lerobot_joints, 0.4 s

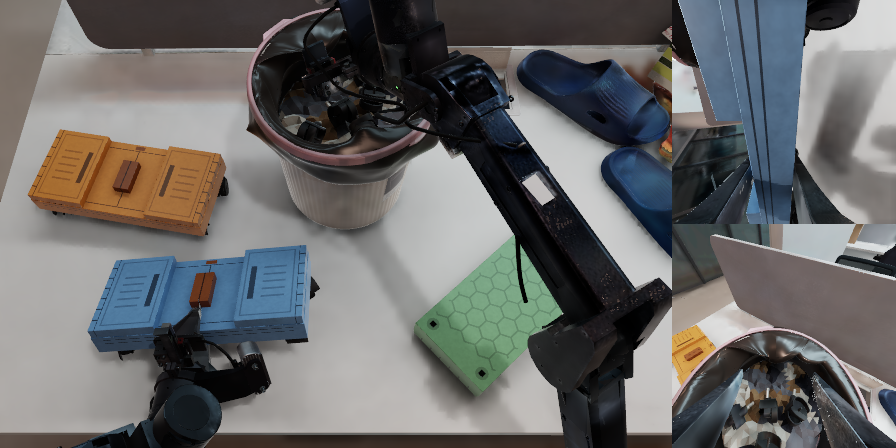R joints 30 123 134 -39 0 -1, 536 5 314, 75 44 -50, 51 -86 0, 69. L joints -60 45 14 -4 -54 54, 227 194 117, 92 0 -39, -39 -11 -92, 30. Camera 3 -4 855, 45 2 -89, 2 -100 -2
{"right_j1.pos": 30.0, "right_j2.pos": 123.0, "right_j3.pos": 133.9, "right_j4.pos": -38.7, "right_j5.pos": -0.1, "right_j6.pos": -0.8, "right_grip.pos": 84, "left_j1.pos": -60.3, "left_j2.pos": 45.3, "left_j3.pos": 13.7, "left_j4.pos": -4.3, "left_j5.pos": -53.9, "left_j6.pos": 53.6, "left_grip.pos": 37}

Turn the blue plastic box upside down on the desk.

{"right_j1.pos": 30.0, "right_j2.pos": 123.0, "right_j3.pos": 133.9, "right_j4.pos": -38.7, "right_j5.pos": -0.1, "right_j6.pos": -0.8, "right_grip.pos": 85, "left_j1.pos": -65.1, "left_j2.pos": 37.8, "left_j3.pos": 25.0, "left_j4.pos": -16.8, "left_j5.pos": -52.3, "left_j6.pos": 19.5, "left_grip.pos": 0}
